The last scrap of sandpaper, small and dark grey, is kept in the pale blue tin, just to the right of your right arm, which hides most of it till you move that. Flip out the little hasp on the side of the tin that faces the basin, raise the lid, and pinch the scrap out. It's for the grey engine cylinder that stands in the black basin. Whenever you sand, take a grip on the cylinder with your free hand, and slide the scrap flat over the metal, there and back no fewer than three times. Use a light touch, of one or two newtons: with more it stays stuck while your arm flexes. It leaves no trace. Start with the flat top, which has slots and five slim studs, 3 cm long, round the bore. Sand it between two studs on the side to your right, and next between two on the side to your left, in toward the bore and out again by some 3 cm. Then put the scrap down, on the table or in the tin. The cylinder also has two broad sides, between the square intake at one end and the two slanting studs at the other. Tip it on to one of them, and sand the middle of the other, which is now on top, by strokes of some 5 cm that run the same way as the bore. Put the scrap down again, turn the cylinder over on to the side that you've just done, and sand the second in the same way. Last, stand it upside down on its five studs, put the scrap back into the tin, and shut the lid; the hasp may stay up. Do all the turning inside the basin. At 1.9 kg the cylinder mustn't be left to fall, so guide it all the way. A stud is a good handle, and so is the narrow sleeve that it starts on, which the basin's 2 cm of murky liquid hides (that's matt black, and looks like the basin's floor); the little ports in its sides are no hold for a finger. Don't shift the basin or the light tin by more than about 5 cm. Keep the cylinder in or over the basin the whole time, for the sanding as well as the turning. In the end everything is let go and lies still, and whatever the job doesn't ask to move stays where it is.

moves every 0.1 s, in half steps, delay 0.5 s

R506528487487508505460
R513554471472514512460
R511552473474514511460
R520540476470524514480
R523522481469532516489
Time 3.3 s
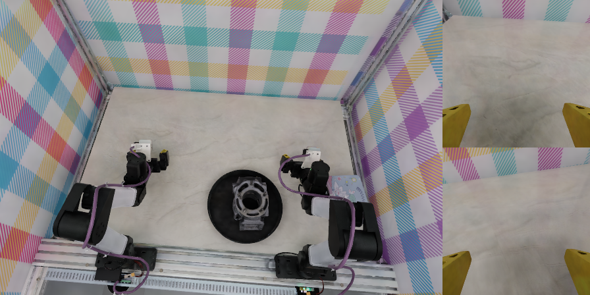C561 R579732365494541591599516499093 L436733374502550586600499499093

R529504482467542519500
R531474490473546518500
R531450490478548514500
R531450482478550514500
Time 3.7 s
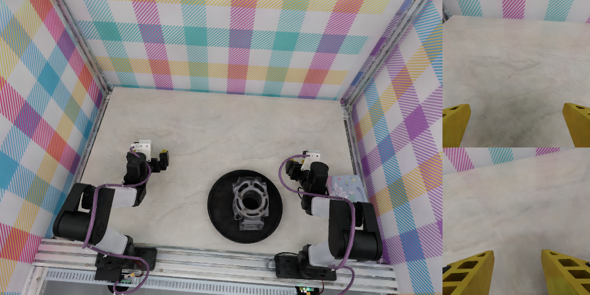C561 R579737362495549587598520495041 L436733374502550586600499499093

R532456473480552512500
R532460467480552510500
R533472459479554508500
R536478456479556506500
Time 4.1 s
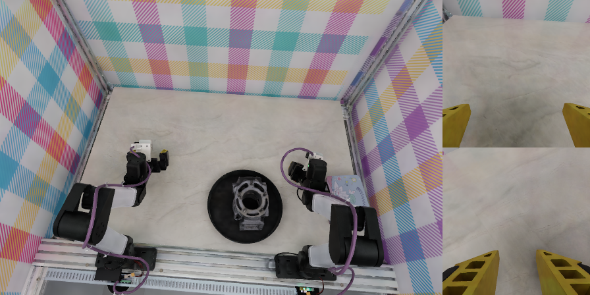C561 R582740359504563578593526475035 L436733374502550586600499499093

R537484450478556502500
R538484446479558498500
R540480443480558494500
R539476439482558489500
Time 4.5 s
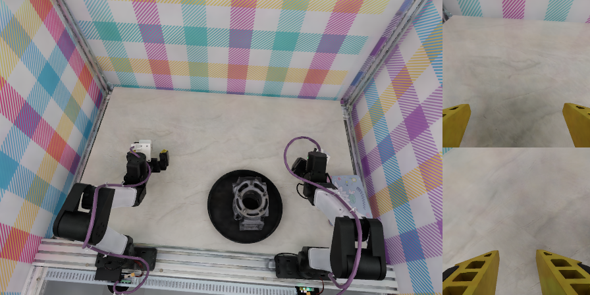C561 R585735356515572568583528452035 L436733374502550586600499499093

R543470437483560485500
R544466432482560481500
R546458434487560476500
R549452436489558474500
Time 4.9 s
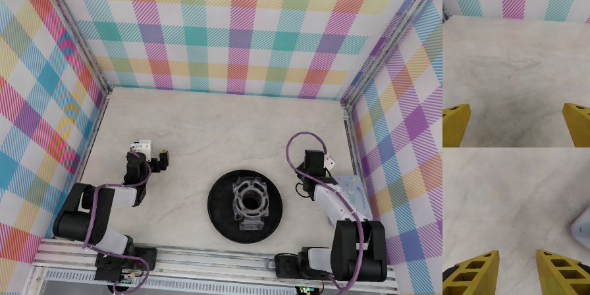C561 R588736350527580553568523431035 L436733374502550586600499499093

R549456437492556469500
R549458439495556464500
R538468452496540470500
R536474454496534470500
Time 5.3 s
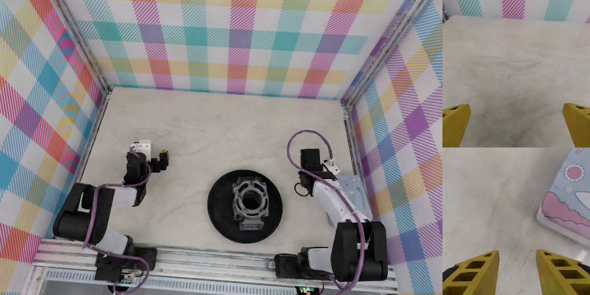C561 R592734343542583538549515414035 L436733374502550586600499499093

R535474459496530470500
R533478459496528468500
R529480462494524471500
R524482465493516473500
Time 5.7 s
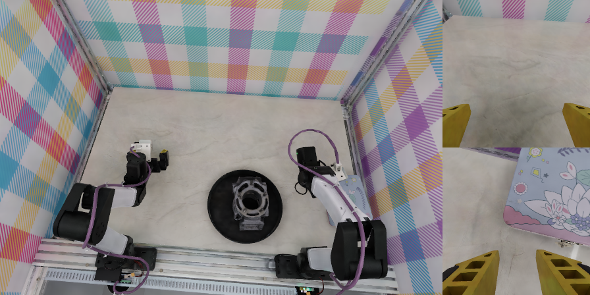C561 R597730337557579524527510404035 L436733374502550586600499499093

R520486466489512476500
R516492466485508476500
R515496464483506477500
R516496466484504479500
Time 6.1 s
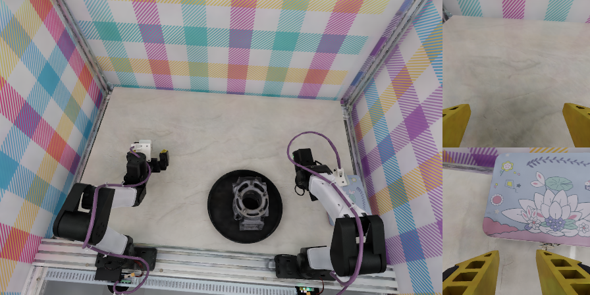C561 R600730333566574516514509401035 L436733374502550586600499499093

R516492468484502481500
R517490470484502483500
R515488471484502483500
R515488473485500485500
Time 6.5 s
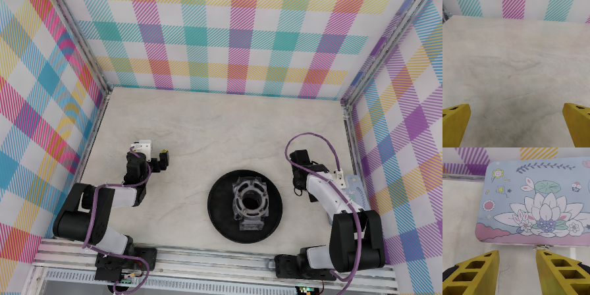C561 R600730331570570513509509401035 L436733374502550586600499499093

R513488473485500485500
R512490475487500486500
R508494480490500490500
R506496487493500493500
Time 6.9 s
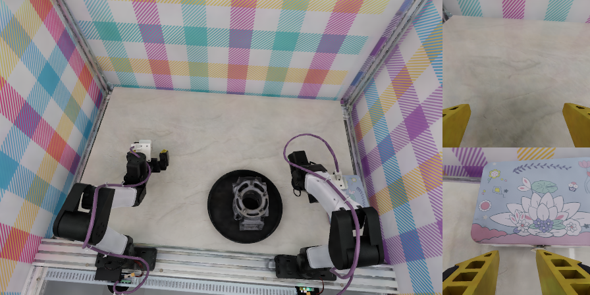C561 R601731331572569511508508401035 L436733374502550586600499499093

R503498493
hold
hold
hold
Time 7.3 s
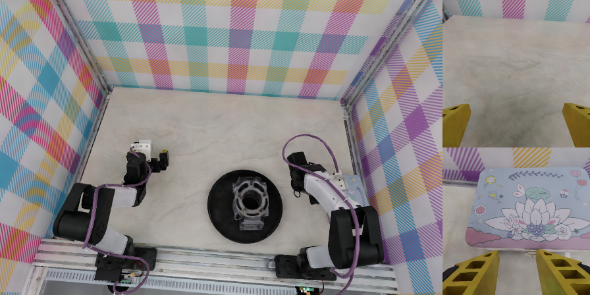C561 R602730328575565509508504400035 L436733374502550586600499499093

hold
R495520495500502502500
R494534491500504502500
R491544487500506502500
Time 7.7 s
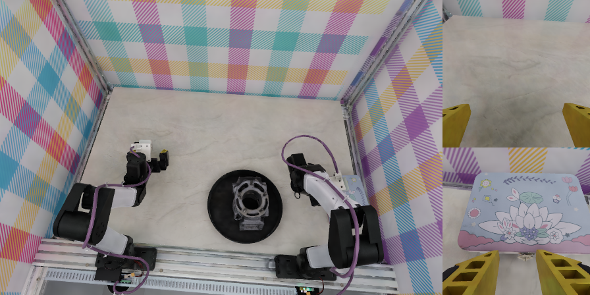C561 R603729327577563507508501400035 L436733374502550586600499499093

R493536495507506503500
R493530503511504504500
R495526507511504504500
R496526509509504504500
R496526511509502504500
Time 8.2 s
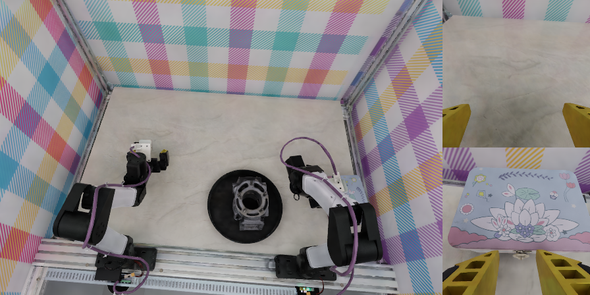C561 R602732325577563504507497400035 L436733374502550586600499499093

R494524509509502504500
R494524509509502504500
R494524509507502505500
R496518509507502505500
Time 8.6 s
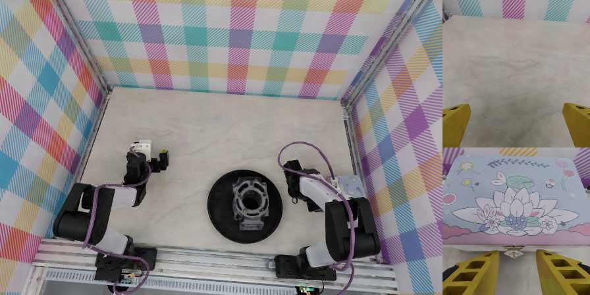C561 R602736323578563502505497400035 L436733374502550586600499499093

R496512509507502505500
R496508509507500505500
R496508509507500505500
R495508507507500505500
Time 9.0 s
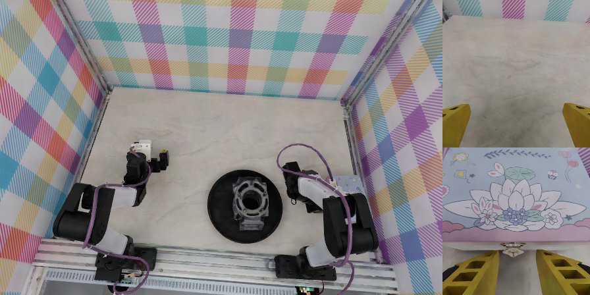C561 R602739323578563502505498400035 L436733374502550586600499499093

R495506507505500503500
R495506507
R497504505
R496504503
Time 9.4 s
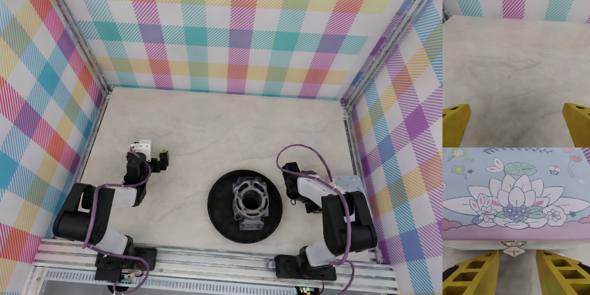C561 R602740323578563502504498400035 L436733374502550586600499499093

R498504500
hold
hold
hold
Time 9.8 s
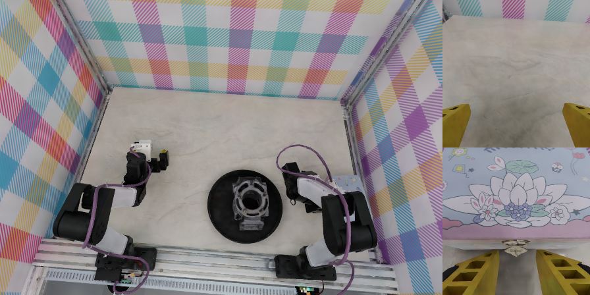C561 R602741324578563504504500400035 L436733374502550586600499499093

hold
hold
R504500499
R506500501
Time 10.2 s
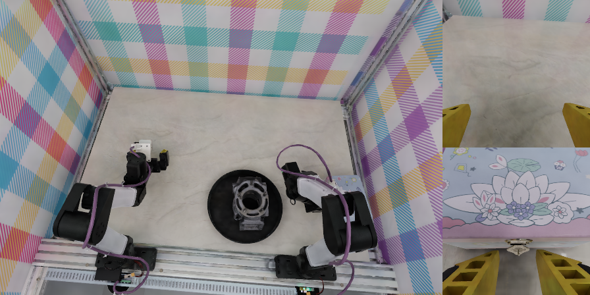C561 R601741324577563504504501400035 L436733374502550586600499499093

R510500500
R512500500
R512500500
R510498500
R508498500
R506496501
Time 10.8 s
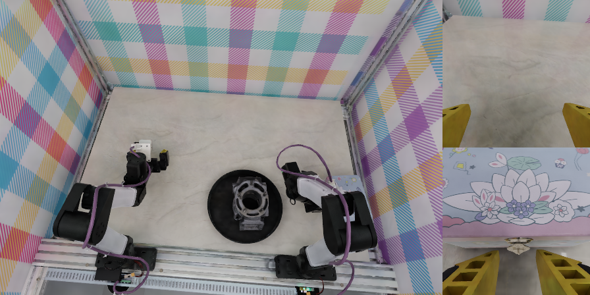C561 R601741324577564504504501400035 L436733374502550586600499499093

R506496501
R508496498
R506496501
R504496501
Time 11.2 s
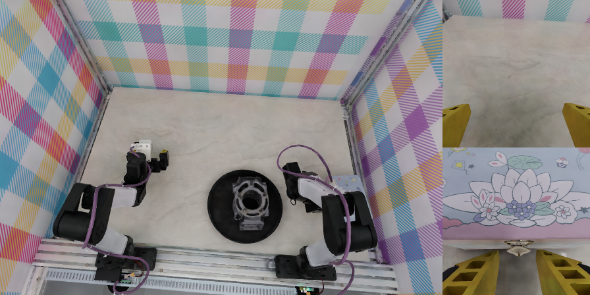C561 R602742324577564504505501400035 L436733374502550586600499499093

hold
hold
hold
hold
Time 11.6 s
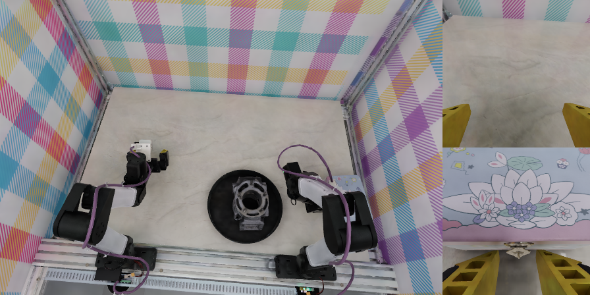C561 R602742324577564504505500400035 L436733374502550586600499499093

hold
hold
hold
hold
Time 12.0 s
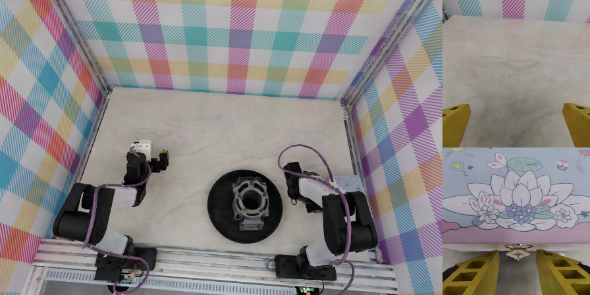C561 R603742324577564504505500400035 L436733374502550586600499499093

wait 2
R500498502502500500495
R500498502502500500495
R500498502502500500495
R500498500502500500495
R500498500502500500495
R500500500500500500495
R502500498500500500495
R502502498500500500495
R500502498500500500495
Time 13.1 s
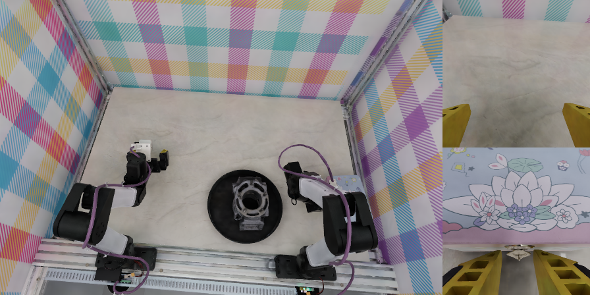C561 R603742324577564504505501400029 L436733374502550586600499499093

R500502498500500500495
R500502498500500500495
R500502498500500500508
hold
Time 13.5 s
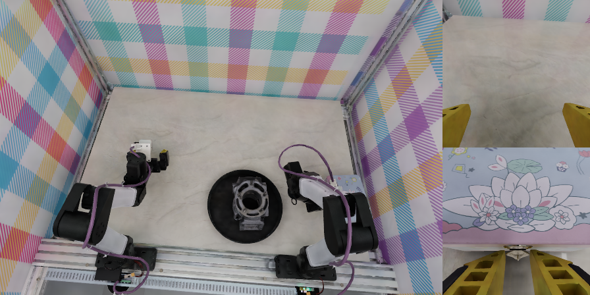C561 R603741324577564504505501400023 L436733374502550586600499499093

hold
hold
R493506497496498509500
R487512496491496518500
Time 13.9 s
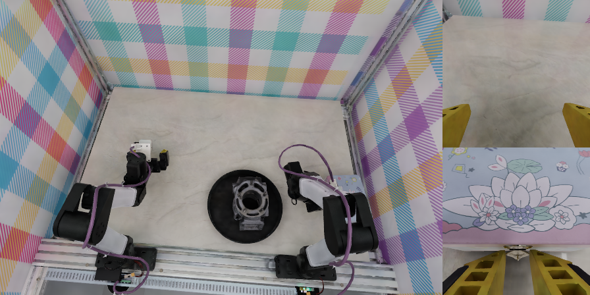C561 R603741324577564505505501400022 L436733374502550586600499499093

R483514495489494529500
R478516494487494537500
R476516494486492543500
R475514495487492549500
R471514496488492553500
R469512496488492555500
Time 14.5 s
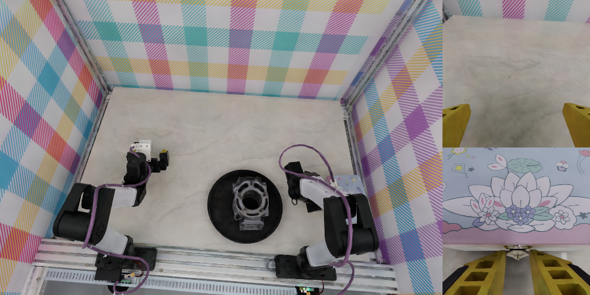C561 R603741324576565505505501400022 L436733374502550586600499499093

R469508500490494553500
R471506499492494553500
R476504501493496546500
R478502502494496542500
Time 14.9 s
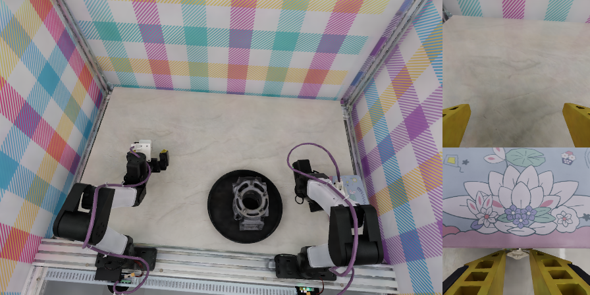C561 R602741324565576505505502400022 L436733374502550586600499499093

R480502500492498534500
R479500498493498528500
R476496492490496524500
R473494489490496522500
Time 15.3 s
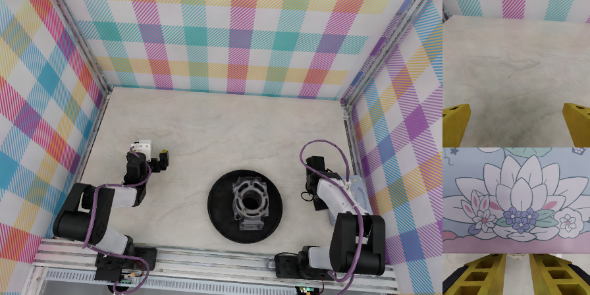C561 R602741324550587504504502400022 L436733374502550586600499499093

R473484489488494523500
R473476487488494523500
R478464494492494522500
R484456501498496519500
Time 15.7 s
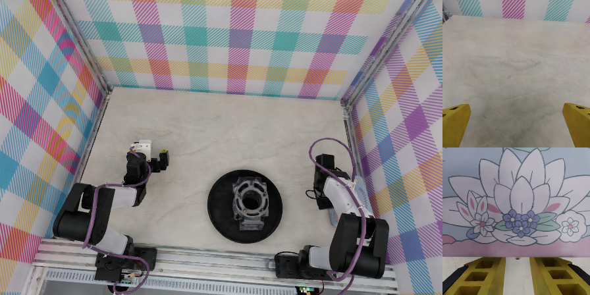C561 R602740324540591503503502400022 L436733374502550586600499499093

R490454510503496514500
R495456515504498511500
R494468513504498509500
R494476511502496508500
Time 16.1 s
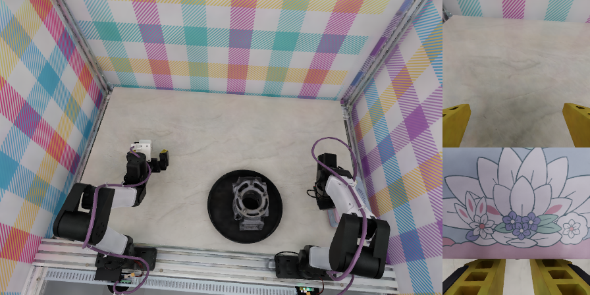C561 R600739322534594500503499400022 L436733374502550586600499499093

R492482510502496508500
R491482508502496508500
R491482508502496508500
R491482508501496506500
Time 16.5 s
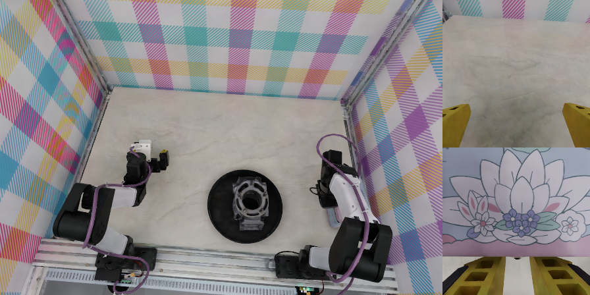C561 R600735323530595501503500400022 L436733374502550586600499499093

R491486508501496506500
R493492505
R494496503
hold
hold
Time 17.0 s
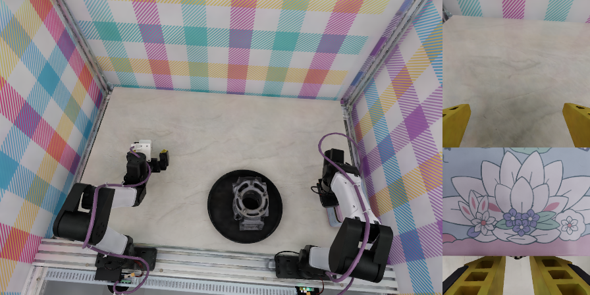C561 R600733323529596501503500400022 L436733374502550586600499499093

hold
hold
R497494493497498505500
R491490485492494510500
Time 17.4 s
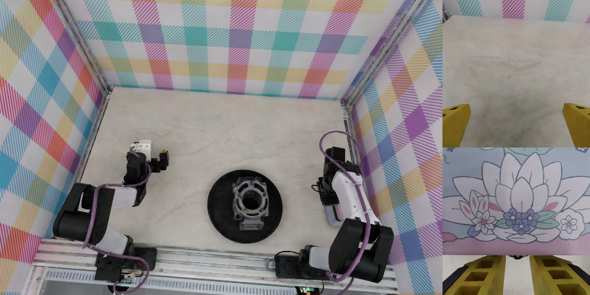C561 R599732324527596501504500400022 L436733374502550586600499499093

R495476483491494514500
R499468484491494516500
R508460486493496518500
R510458488494496520500
R514458489494496520500
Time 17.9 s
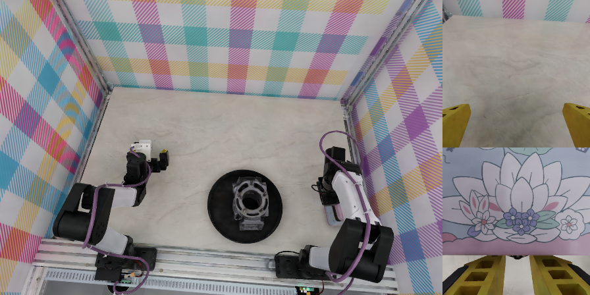C561 R599731324525597501505500400022 L436733374502550586600499499093

R517460491494496520500
R518466490492496522500
R519472492490496522500
R522478496488496525500
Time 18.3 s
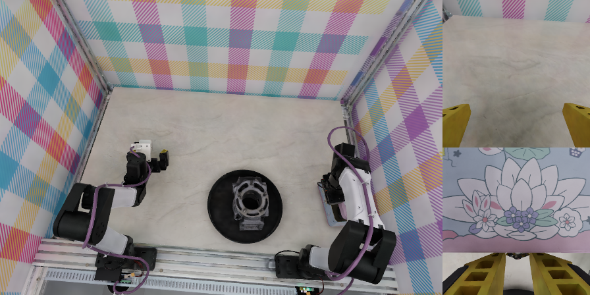C561 R600725323519598501507499400022 L436733374502550586600499499093

R524478497490496524500
R522488500492498520500
R520498500492500514500
R515504503496500509500
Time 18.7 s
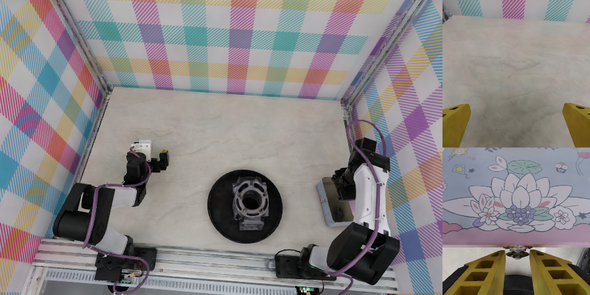C561 R605715323512599503507502400022 L436733374502550586600499499093

R516506507495502507500
R518506509497504507500
R520508510497504505500
R520508510499504504500
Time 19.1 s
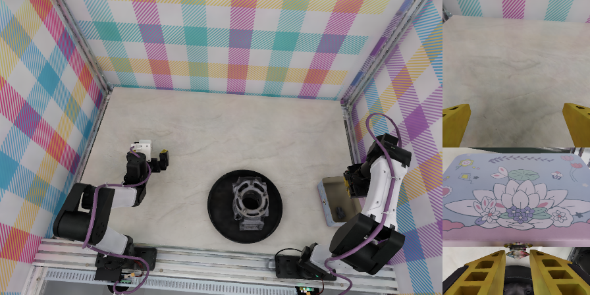C561 R610709323504600502506501400022 L436733374502550586600499499093

R518510511499504504500
R514510509
R510514508
R508516509
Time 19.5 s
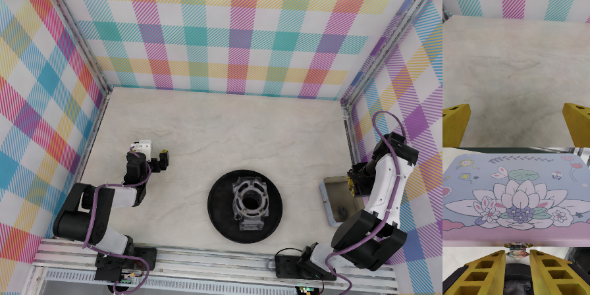C561 R612708324502600502506501400022 L436733374502550586600499499093

R506516509
R506516509
R505514507
R505510505
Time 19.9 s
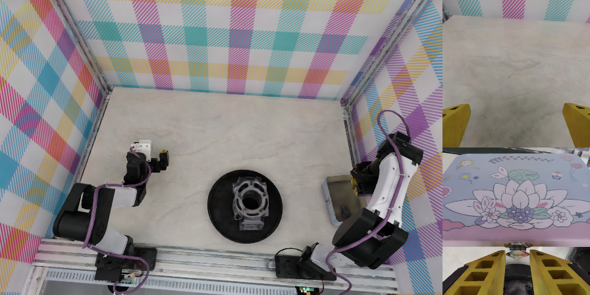C561 R613707324502600502505502400022 L436733374502550586600499499093

R505504503
R503502504
R503502504
R503502504
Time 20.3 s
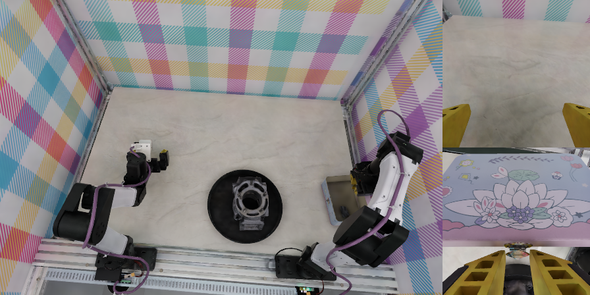C561 R614708325500600501505501400022 L436733374502550586600499499093

R503500504
R503500504
hold
hold
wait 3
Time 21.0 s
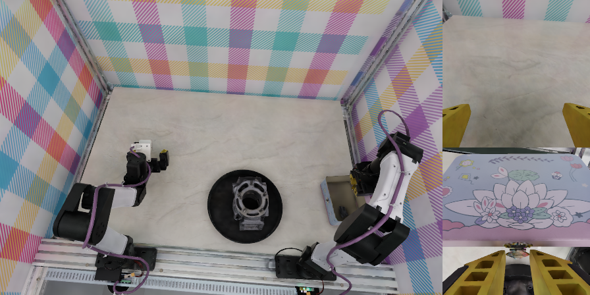C561 R614709325499600501504501400022 L436733374502550586600499499093

hold
R500500500500500498514
R500500500500500498508
hold
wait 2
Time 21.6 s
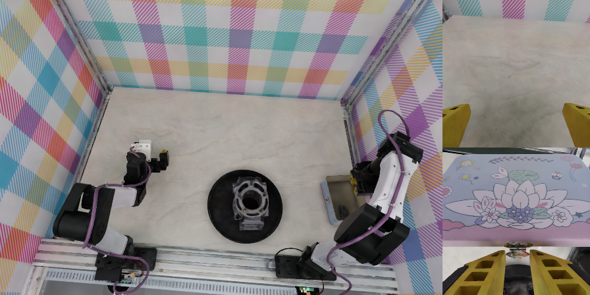C561 R614709325499600501504501400022 L436733374502550586600499499093

hold
R501500496
R517500503500504492500
R531498510503508483500
